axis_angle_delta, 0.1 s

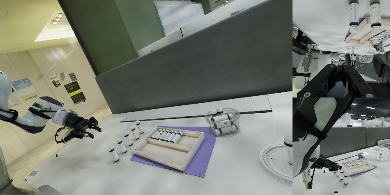R 474 280 153, 1 -87 -50, 100 1 1, 39. Camera 160 -340 374, 75 61 -24, 51 -78 -38

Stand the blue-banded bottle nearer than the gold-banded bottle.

position: -0.2 -0.2 -0.5; rotation: -0.21 0.98 -0.01 1.6; gripper: 3.9
